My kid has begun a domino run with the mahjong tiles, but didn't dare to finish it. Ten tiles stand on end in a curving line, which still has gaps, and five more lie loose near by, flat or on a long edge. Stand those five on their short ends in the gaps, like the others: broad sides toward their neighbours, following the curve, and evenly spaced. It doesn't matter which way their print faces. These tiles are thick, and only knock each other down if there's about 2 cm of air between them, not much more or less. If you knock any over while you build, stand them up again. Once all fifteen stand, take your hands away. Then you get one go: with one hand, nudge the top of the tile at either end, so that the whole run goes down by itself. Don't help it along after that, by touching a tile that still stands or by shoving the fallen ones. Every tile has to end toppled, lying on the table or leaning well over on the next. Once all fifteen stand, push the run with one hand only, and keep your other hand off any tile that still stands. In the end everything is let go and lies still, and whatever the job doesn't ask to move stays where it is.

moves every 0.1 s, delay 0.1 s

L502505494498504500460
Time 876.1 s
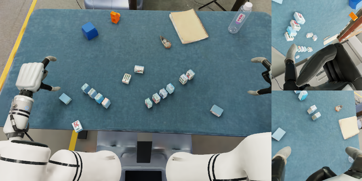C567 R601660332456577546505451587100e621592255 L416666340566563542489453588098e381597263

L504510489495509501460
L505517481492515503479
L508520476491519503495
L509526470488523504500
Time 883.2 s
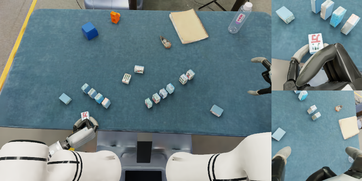C567 R601660332456577546505451587100e621592255 L438705306492570571599500511031e389627252

L501463502495497496490
L507473505489493490490
L513486508483490485490
L517494510480489482490
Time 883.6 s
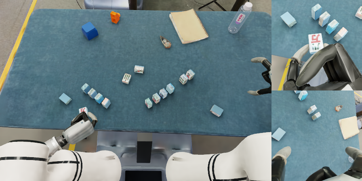C567 R601660332456577546505451587100e621592255 L441693307496580560598490519031e383615253

L518498510479488481490
L519500511479487481490
L520500511478487480490
L519499512479487480490
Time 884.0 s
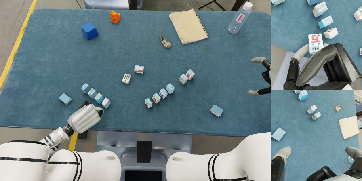C567 R601660332456577546505451587100e621592255 L449693311513594532586473543031e383613257

L519499512479487481490
L519499511478487481490
L520499511479488480490
L519500511479488480490
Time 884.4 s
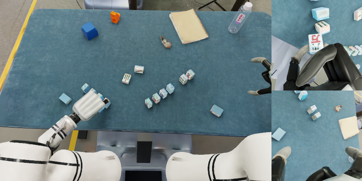C567 R601660332456577546505451587100e621592255 L457693315538592506566469569031e383613261

L520499511479487480490
L520499511480488482490
L519500510481489483490
L513508507488493488490
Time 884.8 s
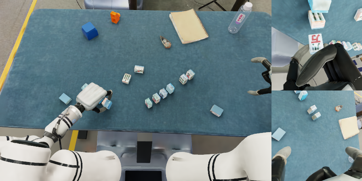C567 R601660332456577546505451587100e621592255 L464693319563577488543478588030e384614266

L508517503494497493490
L504520501497499498490
L503518500
L503510499
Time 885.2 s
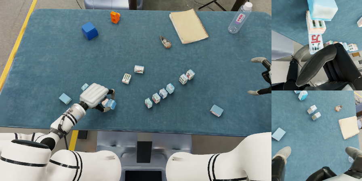C567 R601660332456577546505451587100e621592255 L466699321570570485537483591030e386619268

L502503499
L502499500
hold
hold
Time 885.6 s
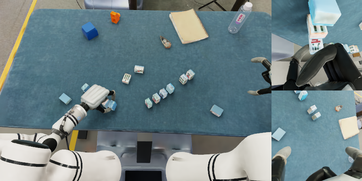C567 R601660332456577546505451587100e621592255 L467701321570570485537483591030e387620268

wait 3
L501505501497500500490
L501512502494499500490
L501513502496499500490
L501511501
L500507500
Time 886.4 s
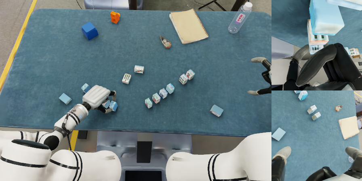C567 R601660332456577546505451587100e621592255 L467705321570569482536488592030e388622270

L500505500
L500502500500500501530
L500501500500500500530
L500501500499500500515
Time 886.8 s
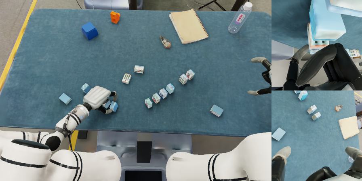C567 R601660332456577546505451587100e621592255 L467706321570570482536488592040e389623270

L499501500500500501505
hold
hold
hold
